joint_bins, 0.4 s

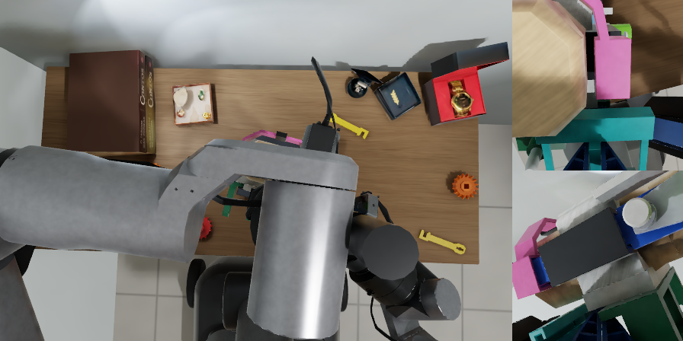R joints 26 -24 14 -119 -138 43 -95, 272 -44 290, 61 75 26, -23 49 -84, 0. L joints -110 38 -68 -107 105 87 8, 263 -35 326, 3 -5 -100, -25 -97 4, 7. Camera 292 5 858, 6 4 -100, 1 -100 -4

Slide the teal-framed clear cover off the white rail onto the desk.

128 128 128 128 128 128 128 0 127 124 128 131 128 128 126 0
